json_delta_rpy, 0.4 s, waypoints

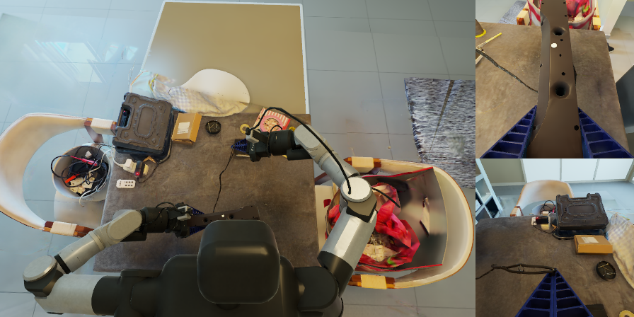R 502 -12 266, 12 91 -39, 99 -12 1, 3. L 242 108 166, 8 -83 -55, -99 -11 2, 52. Camera 37 -23 1312, 37 0 -93, -1 -100 0

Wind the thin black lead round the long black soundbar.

{"right": {"position": {"x": -12.8, "y": 3.2, "z": 22.2}, "rotation": {"roll": 0.0, "pitch": 0.0, "yaw": 1.1}, "grip": 0.00}, "left": {"position": {"x": 8.5, "y": -0.3, "z": -23.2}, "rotation": {"roll": 1.1, "pitch": 1.0, "yaw": -0.6}, "grip": 0.11}}
